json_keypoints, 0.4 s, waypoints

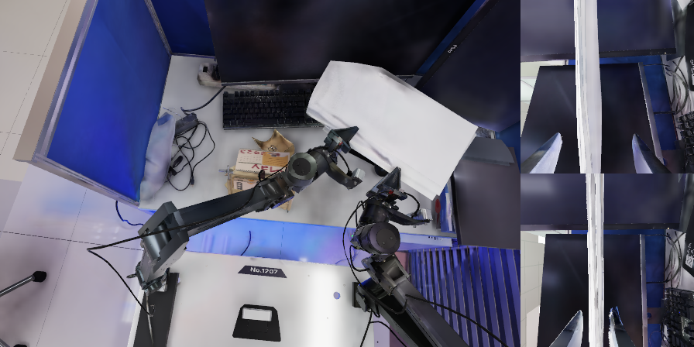R 290 -292 279, 91 -42 0, -1 -1 -100, 19. L 379 -188 277, 69 -72 -3, -1 3 -100, 59. Camera 71 13 906, 30 1 -96, 8 -100 1
{"right": {"points": [180.8, -240.9, 279.7, 289.7, -291.6, 298.8, 289.4, -291.8, 259.7]}, "left": {"points": [295.4, -101.9, 280.3, 378.5, -186.8, 237.3, 379.0, -189.4, 316.6]}}

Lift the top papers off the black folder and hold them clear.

{"right": {"points": [180.8, -240.8, 279.7, 289.6, -291.6, 289.1, 289.4, -291.8, 269.1]}, "left": {"points": [295.8, -101.9, 284.2, 379.3, -187.6, 270.3, 379.4, -188.3, 290.8]}}
